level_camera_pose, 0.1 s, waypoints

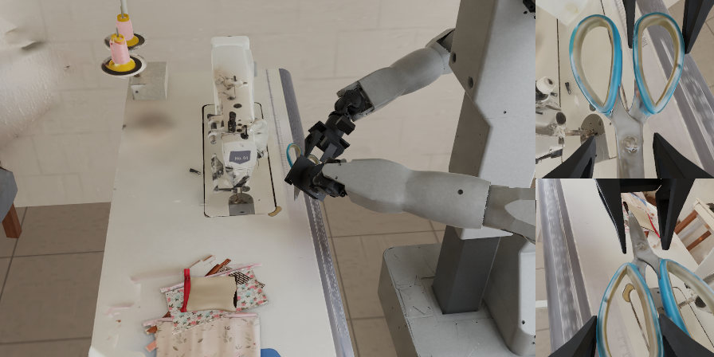R 118 1037 1346, -48 29 -83, -79 -55 27, 46. L 75 1020 1258, -30 61 73, 81 57 -15, 45. Base. Camera 1129, 0 63 78, 100 0 0
R529759586452529417421445527046 L519755565470561573581557485045 B500500500

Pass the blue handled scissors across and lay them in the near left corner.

R529759587452530418421445526030 L518756564470561573581557485045 B500500501
